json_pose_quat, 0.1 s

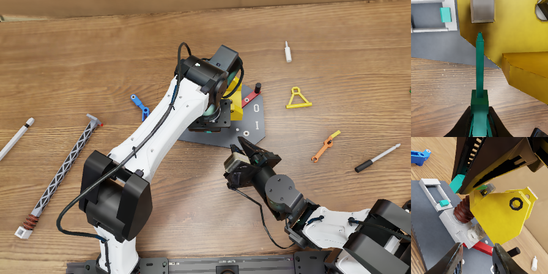R 281 -31 123, 86 46 -20, 47 -60 64, 26. L 324 36 134, 2 -2 -100, -7 -100 1, 11. Camera 34 27 900, 33 2 -94, -4 -100 -4
{"right": {"position": [0.281, -0.031, 0.123], "rotation": [0.071, 0.637, 0.440, 0.629], "gripper": 0.026}, "left": {"position": [0.324, 0.036, 0.134], "rotation": [0.007, 0.999, -0.034, 0.009], "gripper": 0.011}}

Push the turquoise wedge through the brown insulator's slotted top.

{"left": {"position": [0.330, 0.035, 0.126], "rotation": [0.002, 0.999, -0.043, -0.003], "gripper": 0.000}}
